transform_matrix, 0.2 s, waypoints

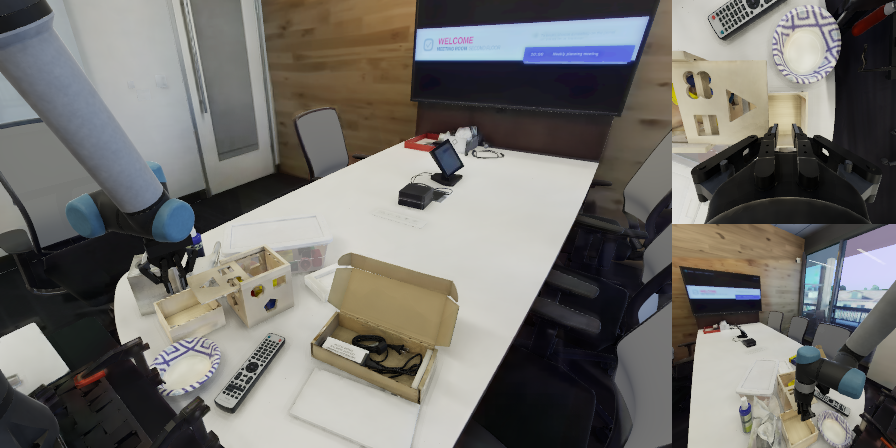R 373 255 138, 0 -1 -100, -97 23 0, 22. Camera 84 -487 650, 69 56 -46, 62 -78 -2
matrix: -0.234 -0.972 -0.003 0.373 -0.972 0.234 -0.008 0.255 0.008 0.001 -1.000 0.138; gripper: 0.022

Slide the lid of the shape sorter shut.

matrix: -0.236 -0.972 -0.003 0.389 -0.972 0.236 -0.009 0.247 0.010 0.000 -1.000 0.138
